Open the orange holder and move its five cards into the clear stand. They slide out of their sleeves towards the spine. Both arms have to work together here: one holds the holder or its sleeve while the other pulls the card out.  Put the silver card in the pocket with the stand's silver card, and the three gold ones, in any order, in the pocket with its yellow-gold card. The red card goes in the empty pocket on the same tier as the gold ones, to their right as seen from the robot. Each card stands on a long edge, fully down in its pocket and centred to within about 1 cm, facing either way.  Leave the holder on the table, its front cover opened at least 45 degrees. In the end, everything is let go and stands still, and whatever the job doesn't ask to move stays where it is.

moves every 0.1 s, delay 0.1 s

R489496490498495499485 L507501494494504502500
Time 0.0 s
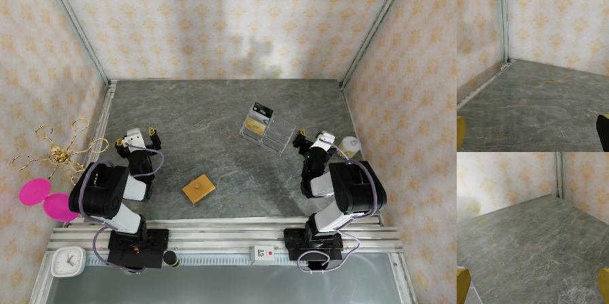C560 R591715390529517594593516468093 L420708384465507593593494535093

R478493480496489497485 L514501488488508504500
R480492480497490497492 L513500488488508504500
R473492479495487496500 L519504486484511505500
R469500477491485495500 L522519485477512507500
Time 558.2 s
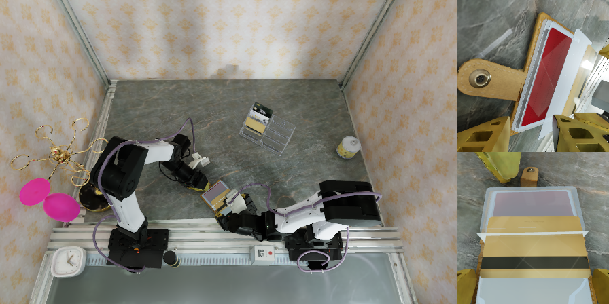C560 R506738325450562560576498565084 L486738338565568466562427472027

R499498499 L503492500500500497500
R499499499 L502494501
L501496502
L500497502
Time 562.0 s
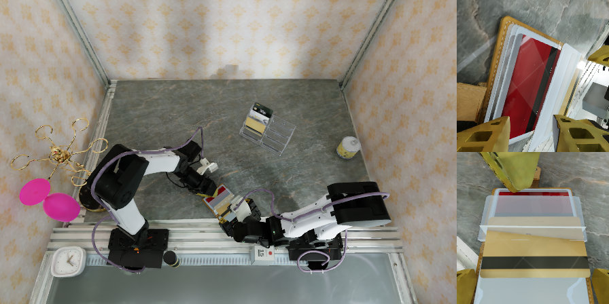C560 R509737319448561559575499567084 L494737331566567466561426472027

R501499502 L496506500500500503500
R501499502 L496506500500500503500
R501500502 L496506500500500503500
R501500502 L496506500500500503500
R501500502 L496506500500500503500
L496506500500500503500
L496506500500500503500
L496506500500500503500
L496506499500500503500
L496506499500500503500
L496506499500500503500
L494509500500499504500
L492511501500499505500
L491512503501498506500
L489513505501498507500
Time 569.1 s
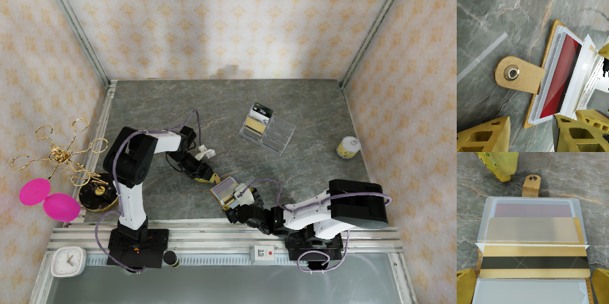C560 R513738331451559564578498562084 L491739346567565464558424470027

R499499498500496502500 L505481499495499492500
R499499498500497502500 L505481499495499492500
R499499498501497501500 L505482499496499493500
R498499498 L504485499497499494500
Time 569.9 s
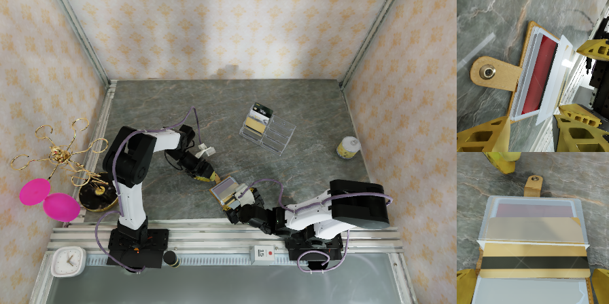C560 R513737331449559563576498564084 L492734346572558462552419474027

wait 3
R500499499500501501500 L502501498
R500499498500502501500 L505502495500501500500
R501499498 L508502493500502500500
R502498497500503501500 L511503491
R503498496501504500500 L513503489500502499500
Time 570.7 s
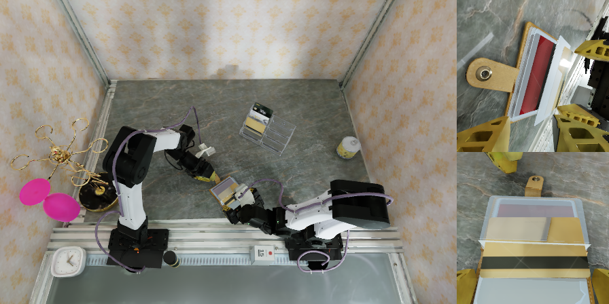C560 R513737331448558562576498565084 L492734346572558461552418474027

R505498496501504500500 L514504488
R508499496501505499500 L514504488
R509499496500505499500 L514503489
R511500496500505499500 L515501490
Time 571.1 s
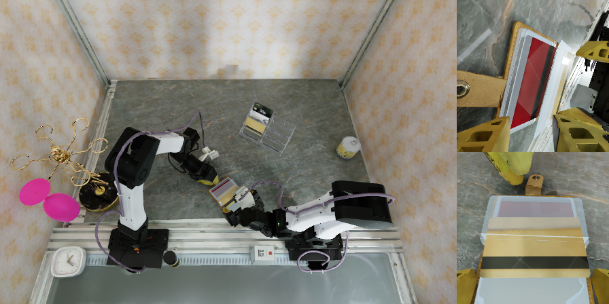C560 R513737328447558562576499565084 L495736342571557459552418475027

R512500496501505499500 L516498491
R512501498501505498500 L516496492503500498500
R510501500501504498500 L515495493503500498500
R508501503501504499500 L513496494503499498500
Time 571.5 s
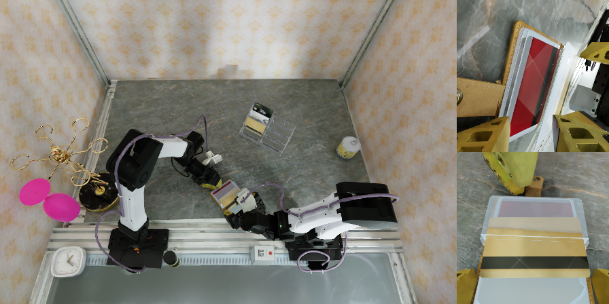C560 R514736326448558562576500565084 L498737339570557458552418476027

R507501503501504499500 L512496494503499498500
R506501503501504499500 L512496494504499498500
R504500503501504499500 L512497493504500498500
R504499502501503500500 L511497494504500498500
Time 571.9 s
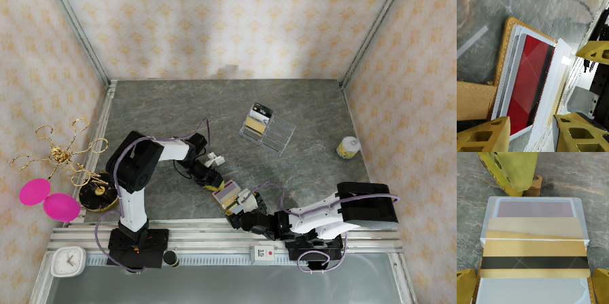C560 R515737326449559562577499564084 L501736337571557458552418476027

R502499502 L508497496503500499500
R501499501 L506498498503500499500
L505498499503500499500
L505498499503500499500
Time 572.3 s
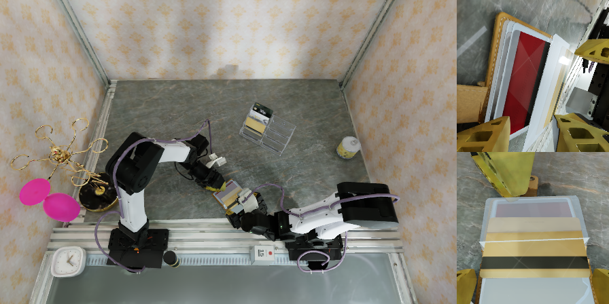C560 R516737327450559564578499562084 L502736337571557458552418476027

L505498498504500499500
L504498499503500499500
L502499500
L501499502
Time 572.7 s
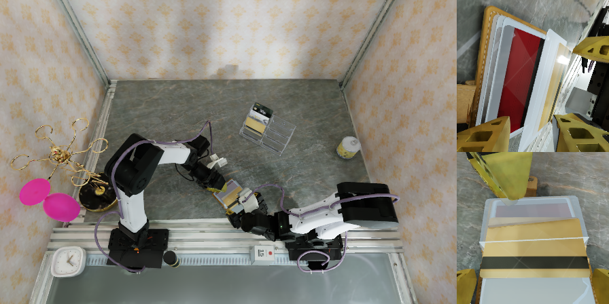C560 R516737327450558564579499562084 L503736336571557458551418475027

hold
hold
hold
hold
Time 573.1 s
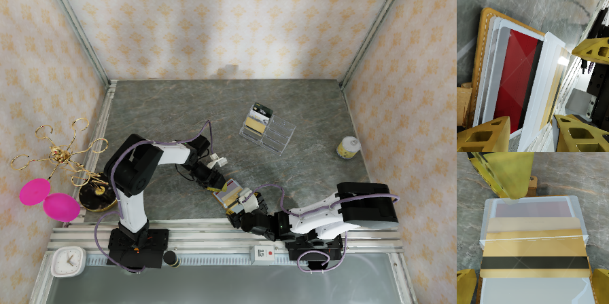C560 R516737327450558565579499562084 L503736336571557459551418474027

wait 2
R496500503 L495501505
R494500507500498499500 L492500509
R491500511 L489500513501499500500
R487500512500496500500 L487500516
R484499512500495501500 L487500517
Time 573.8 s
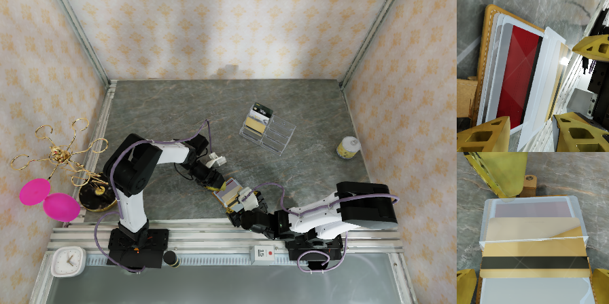C560 R516737329451559565579498562084 L502735338572557461551418473027

R483498511500495502500 L488500516
R482498510501495503500 L488502514498500501500
R480498510502495504500 L487505511496500501500
R479497511504495506500 L486508509495500502500
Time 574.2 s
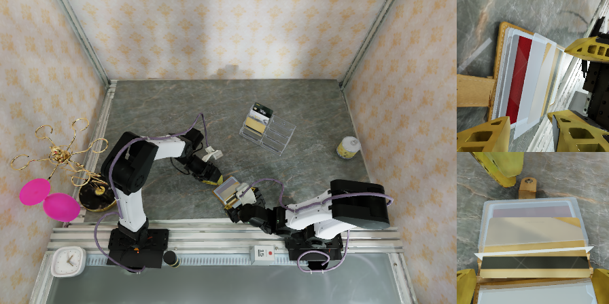C560 R514738332451559564578497563084 L499733343573558464550419471027

R478496512505496507500 L486508510495500501500
R478494511507496509500 L488507509496500501500
R480494510508497510500 L489506508496500501500
R482493510508497510500 L491506506495501501500
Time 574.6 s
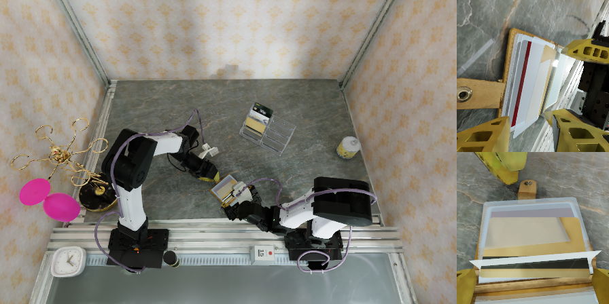C560 R510740335448555566577496564084 L496734346573558465551419472027

R486493510508498510500 L492507505495501501500
R490494510508499509500 L493507504495500501500
R492495510509499509500 L493507502495500501500
R495495509508500507500 L494506501495500501500
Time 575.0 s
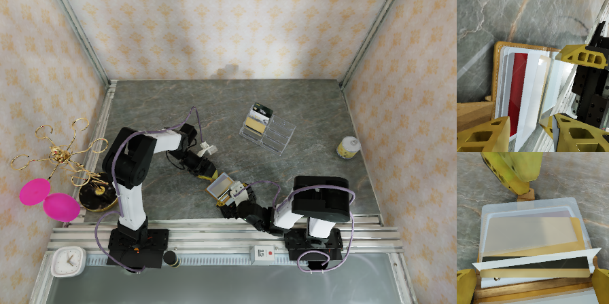C560 R506740337443547568576498565084 L494734348573558465550418472027

R498494508506500505500 L495506501495500501500
R500494506504500503500 L496507500495500501500
R501496505503500502500 L497507499495501501500
R502498504 L497507500495501501500
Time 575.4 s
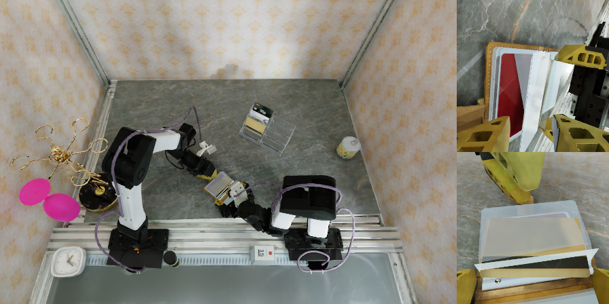C560 R504739338441541569576499565084 L494734348573558465551419472027

R503500503 L497505500495500501500
R503501502 L498502500497500501500
R503501502 L498501499
R502501501
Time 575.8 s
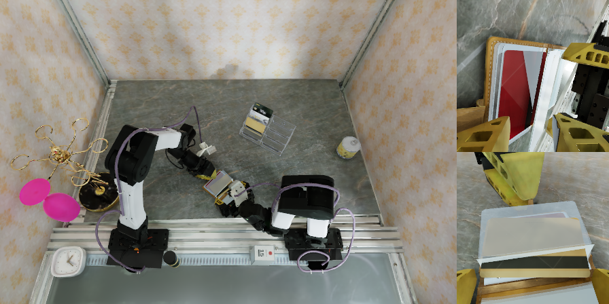C560 R504738339440539570576499565084 L493735348573557462551418474027

R502501501
hold
hold
hold
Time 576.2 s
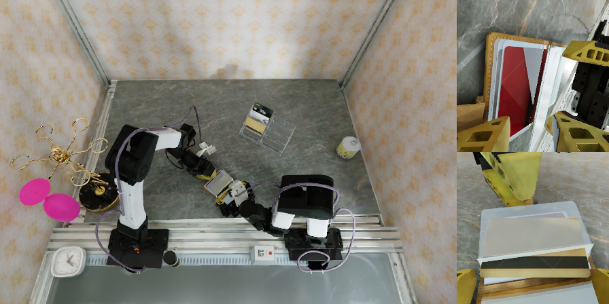C560 R505738339440539570576499565084 L493735348573557462551418474027

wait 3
R501501500500498500500 L501501496500494501500
R501501500500495500500 L501500493500489501500
R501500501500493500500 L502500489501487501500
R500498500501492500500 L502500488500487503500
R498497499501490501500 L507500491501491502500
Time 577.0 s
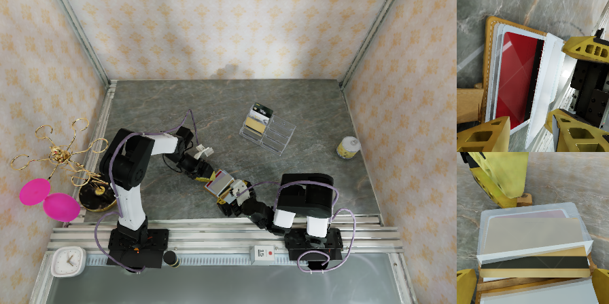C560 R506739340439540568574499567084 L492735346576557468553418481027

R495497496500488501500 L512497495504494501500
R493496495500489502500 L517496497506497499500
R491496494500491502500 L518496497506498499500
R491496493500493502500 L514497499506499499500
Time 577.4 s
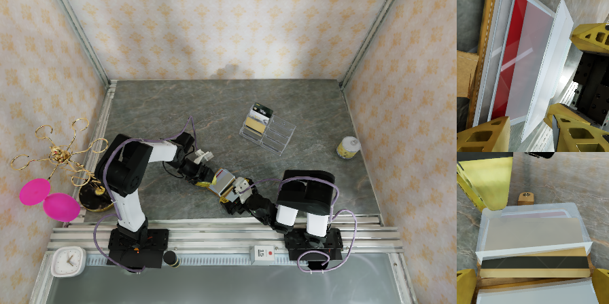C560 R508739341435540564570498572084 L495736342576558470557419487027

R491497493500494502500 L511499499506499499500
R491497493500494502500 L510501498506500499500
R491497494500494502500 L509503498507501499500
R492497494500495502500 L509505497507502499500
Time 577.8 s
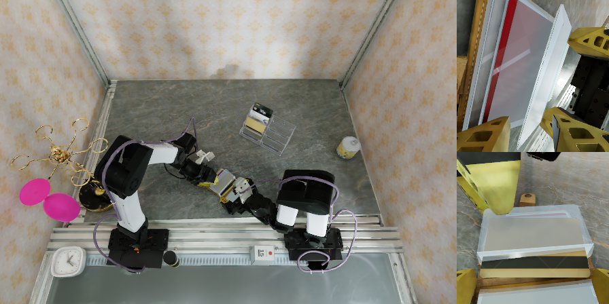C560 R507739341434540564569498573084 L496736342577558471557419489027

R494498495500496501500 L506508496506502500500
R495498496499497501500 L503511496506501502500
R496499498 L502513495505501503500
R496499498 L501514495505501504500
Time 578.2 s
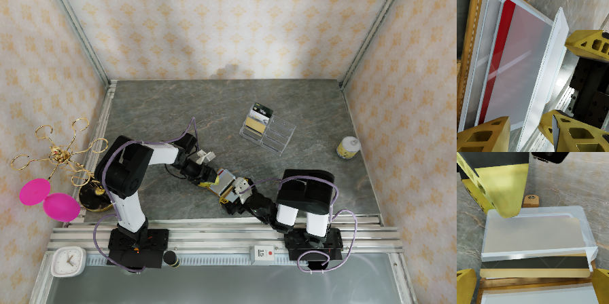C560 R507738341433539563567498574084 L496736343577557472557418489027

R498499499 L501514495505501504500
R499498500 L501514495506502504500
R500498501 L501513495506502504500
R500498501 L501513495506502503500
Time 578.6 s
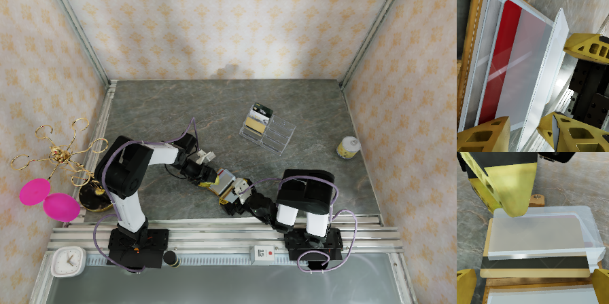C560 R506738340431540561566499575084 L496736343577557472557418489027

R500498501 L501513495506502503500
R500498501 L501513495506502504500
L501513495506502504500
L501513495506502504500
L501513495506502503500
L501513495506502503500
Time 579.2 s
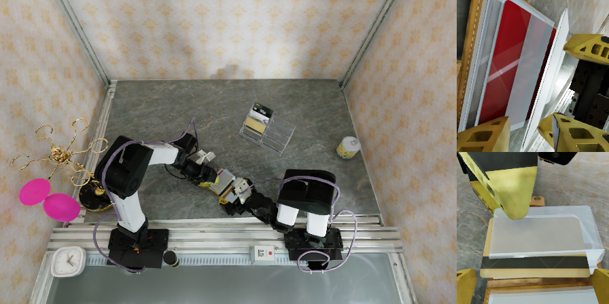C560 R506738340431539561566499575084 L496736343577557472557418489027

L501513495506502504500
L501513495506502504500
L501513495506502504500
L501513495506502503500
L501513495506502503500
L499508499506500504500
L497502503507498503500
L497499505508498504500
L497497506508497504500
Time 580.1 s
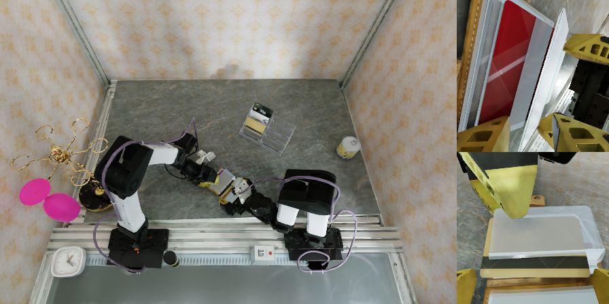C560 R506738340431540561566499575084 L496736343577557472557418489027

L500496507508498504500
L503495506507498504500
L503494505507499503500
L503494505507499502500
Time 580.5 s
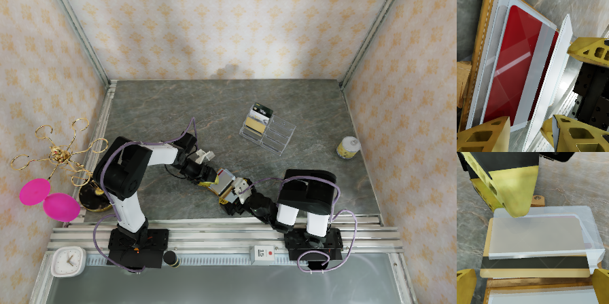C560 R506738340431540561566499575084 L496736343576560474559420488027

L504494505506499501500
L504494505506499501500
L504494505506500501500
L504493504506500500500
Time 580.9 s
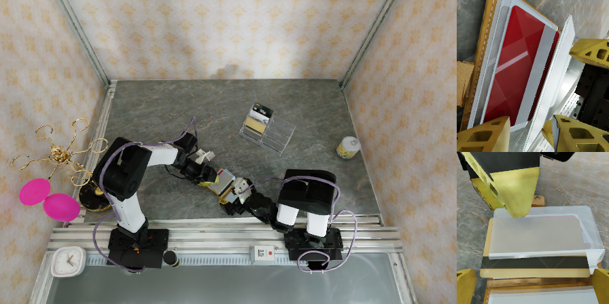C560 R506738340431540561566499575084 L496737344574562475561422488027

L503493504505500498500
L503493504503500498500
L502496502
L502498501
